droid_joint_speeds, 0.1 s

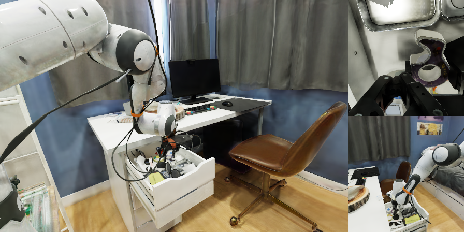R joints 10 66 17 -90 -24 162 -41, 611 327 -124, 10 16 -98, -98 17 -7, 48. Camera 138 -388 369, 57 77 -28, 79 -61 -6

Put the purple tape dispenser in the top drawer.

[0.00, -0.01, 0.00, -0.02, 0.00, 0.00, 0.01, 0.66]
